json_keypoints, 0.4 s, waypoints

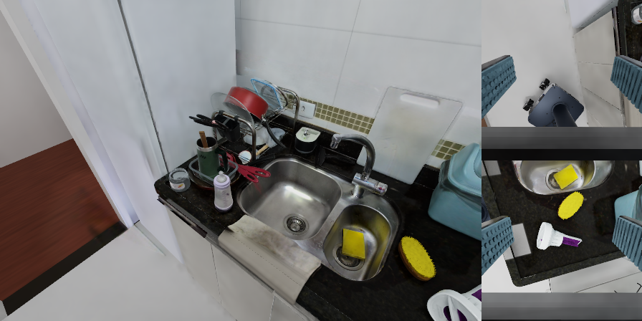R 349 -499 426, 30 1 -96, 61 -77 18, 84. L 355 495 425, 31 0 -95, 62 -76 20, 84. Base. Head 0 39. Camera 106 -1 721, 77 1 -63, 0 -100 -1
{"right": {"points": [313.6, -500.4, 540.8, 317.3, -459.2, 416.7, 381.0, -539.6, 435.7]}, "left": {"points": [318.2, 495.1, 539.5, 387.2, 455.1, 435.7, 322.8, 534.5, 414.8]}, "base": [0.0, 0.0, 0.000], "head": [0.000, 0.685]}

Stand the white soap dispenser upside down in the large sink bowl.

{"right": {"points": [313.5, -500.4, 540.8, 317.2, -459.1, 416.7, 380.9, -539.6, 435.7]}, "left": {"points": [318.2, 495.2, 539.5, 387.2, 455.2, 435.7, 322.7, 534.6, 414.7]}, "base": [17.0, -10.7, 0.038]}
